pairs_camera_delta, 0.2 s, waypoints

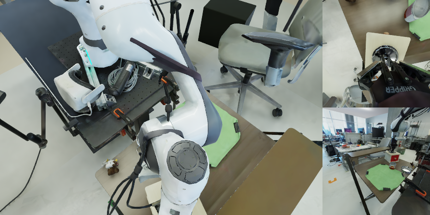R 46 284 633, 1 57 82, 87 -41 28, 18. Camera 810, 0 -57 -82

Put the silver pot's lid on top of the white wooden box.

position x=+0 y=-2 z=-2 rotation rx=+0.2 ry=-0.5 rz=+0.1 grip=-18
